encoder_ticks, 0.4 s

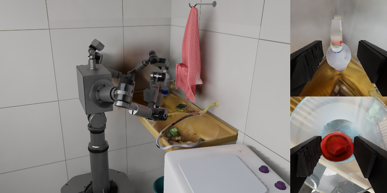R joints 159 -103 -93 -78 21 125 20, 354 -34 57, 11 18 -98, 51 -86 -10, 50. L joints 13 89 -71 -69 20 116 -61, 630 382 262, 62 53 -58, 65 -76 0, 56. Camera -333 -1597 795, 35 87 -34, 93 -37 0
3856,874,985,1156,2289,3470,2272,50,2196,3060,1242,1264,2271,3368,1351,56

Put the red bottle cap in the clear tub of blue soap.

3856,873,984,1162,2289,3469,2271,9,2191,3060,1243,1268,2270,3368,1354,56
